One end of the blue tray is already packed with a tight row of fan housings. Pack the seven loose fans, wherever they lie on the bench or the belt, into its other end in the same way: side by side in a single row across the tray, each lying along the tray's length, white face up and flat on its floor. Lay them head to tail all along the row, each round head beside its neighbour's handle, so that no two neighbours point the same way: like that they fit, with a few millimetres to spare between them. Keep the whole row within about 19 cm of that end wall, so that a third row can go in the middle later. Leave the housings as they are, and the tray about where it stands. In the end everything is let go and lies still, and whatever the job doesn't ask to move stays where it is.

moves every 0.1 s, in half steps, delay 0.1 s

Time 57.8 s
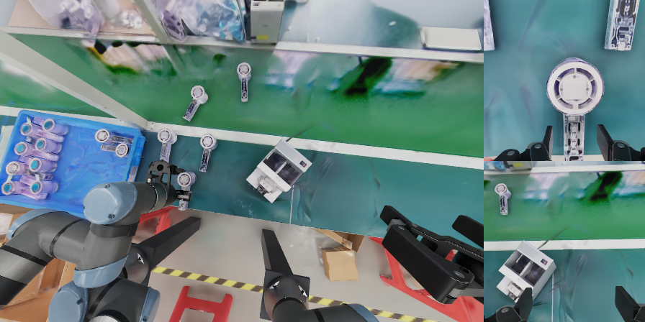C581 R553565241506588547599500486088 L430655243500600500599500486051

L500516500
L500516500
L500516500
L500516500
L500516500
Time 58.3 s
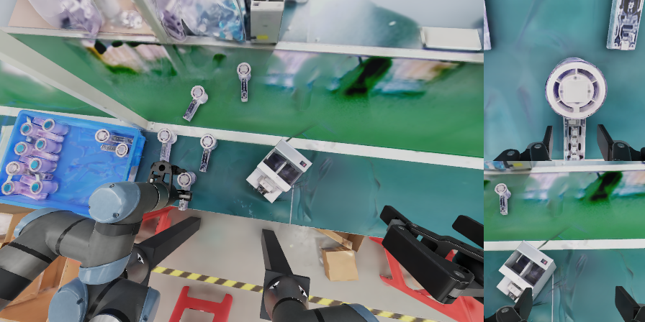C581 R553565241506588547599500486088 L430657243500600500599500486051

L500518500
L500520500
L500522500
L500526500
L500532500
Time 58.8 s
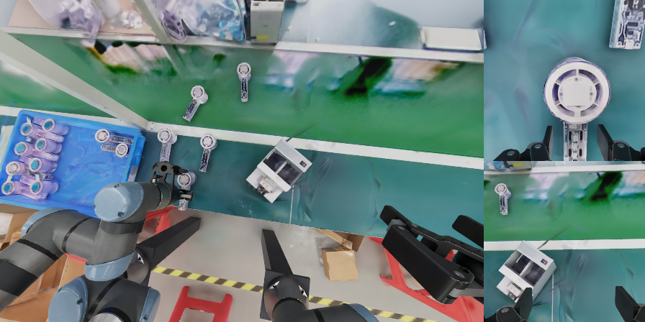C581 R553565241506588547599500486088 L430660243500600500599500486051

L499526499500502500460
L499518499500502500460
L499508499500502500460
hold
L499498501500500500461
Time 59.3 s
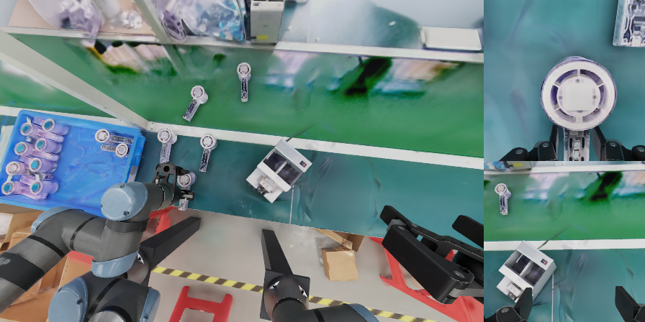C581 R553565241506588547599500486088 L430663243500600500599500485033

L499496501500500500474
L499456501499500501474
L499418501500500500474
L488394508
L476384511
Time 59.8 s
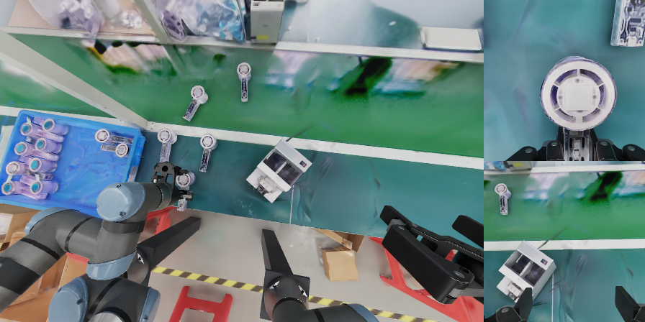C581 R553565241506588547599500486088 L430659242500600500599500485027

L465382514
L458384516
L467412513
L476440511
L486464506
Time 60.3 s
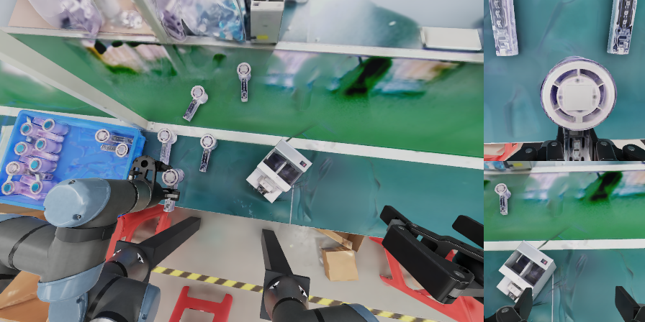C581 R553565241506588547599500486088 L426643244500600500599500485027

L493482505
L497490503
L499494501
L500496503
hold
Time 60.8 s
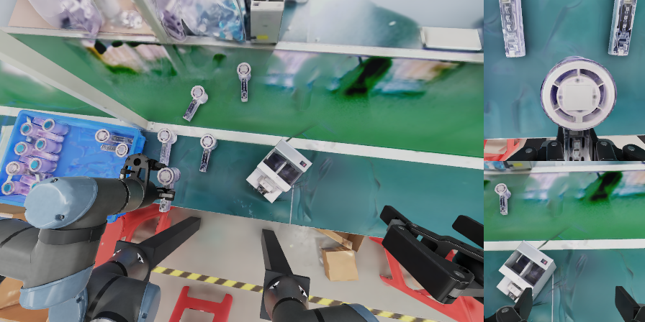C581 R553565241506588547599500486088 L424640245500600500599500485027

hold
hold
L493502507499494501490
L473502524499476501490
L440502551499452501490
L399504581500422500490
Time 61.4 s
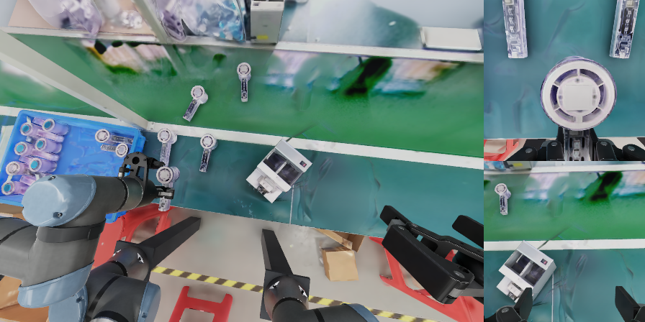C581 R553565241506588547599500486088 L423640246500600500599500488027

L355504603500394500490
L314504618500370500490
L276506618500352500490
L317506588500382500490
L300506577500376500490
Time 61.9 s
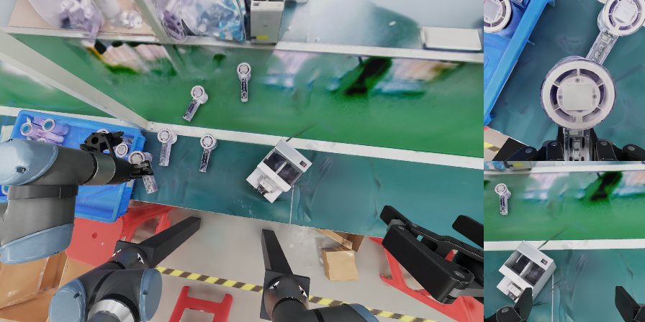C581 R553565241506588547599500486088 L401640261500600500591500542027

L288508561499374499490
L270510550499368499490
L269510536499372499490
L293510519500386500490
L340508509500414500490
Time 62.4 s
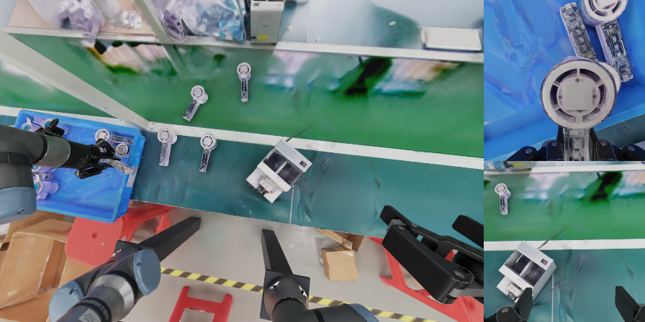C581 R553565241506588547599500486088 L369641271501600500546500589027

L394506501500442500490
L438504500500466500490
L469502499500482500490
L484502499500492500490
L493500499
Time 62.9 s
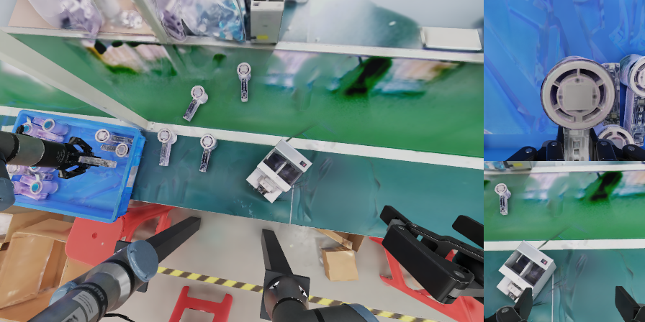C581 R553565241506588547599500486088 L353642271501600500517500598027

hold
hold
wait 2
L503512506
L503524508
L505534513
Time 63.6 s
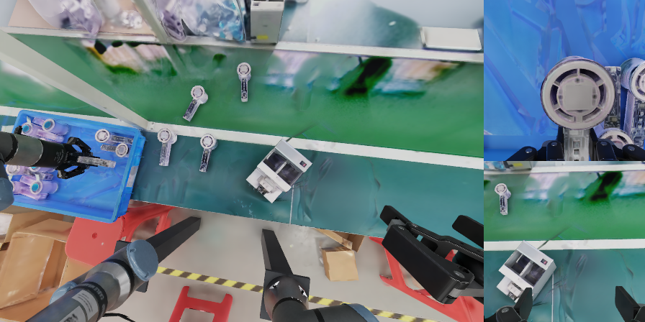C581 R553565241506588547599500486088 L352642272501600500516500599027

L506542514
L506544514
L505546513
L505548510
L506550508
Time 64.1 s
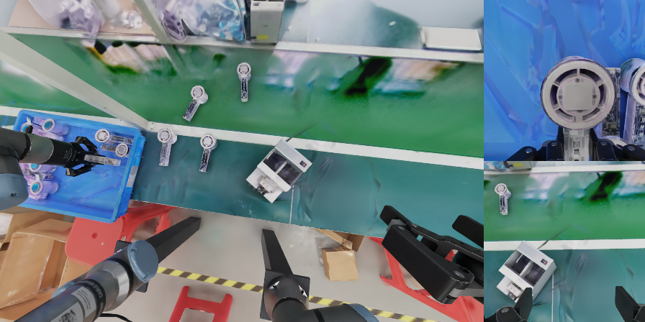C581 R553565241506588547599500486088 L353648274501600500516500599027

L505552507
L506552505
L504540504
L504540504
L504540504
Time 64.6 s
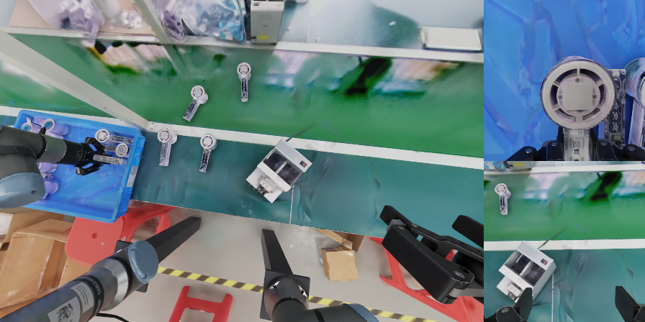C581 R553565241506588547599500486088 L353655275501600500516500599027

L504542504
L504538504
L504530501
L503522500500502500514
L503514500500502500508
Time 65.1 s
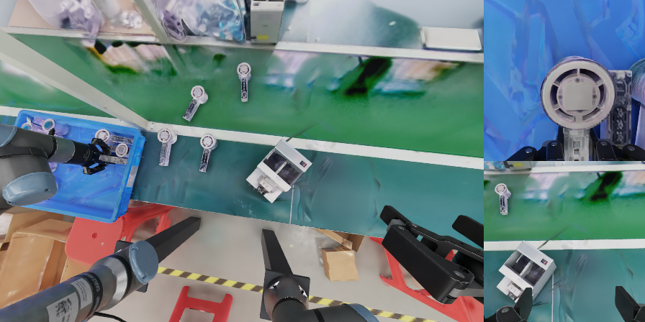C581 R553565241506588547599500486088 L353660276501600500516500599027

L504508498500502500508
L504504498500502500508
L504494498500502500507
L504486498
L503470497
